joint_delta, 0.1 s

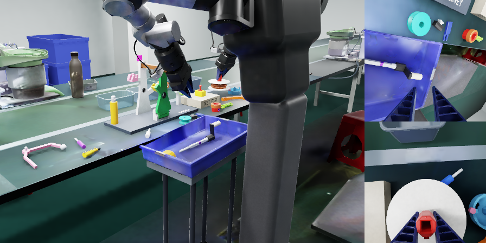R joints -27 -55 9 -89 130 -70 105, 481 -411 103, 50 -1 -86, -3 -100 -1, 22. L joints -83 79 -98 -131 87 27 6, 256 67 148, 6 -57 -82, 29 -78 56, 25. Camera -569 1004 473, 64 -69 -33, -73 -68 1

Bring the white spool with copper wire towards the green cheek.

R500498498499499499501478 L500500500500500500500501
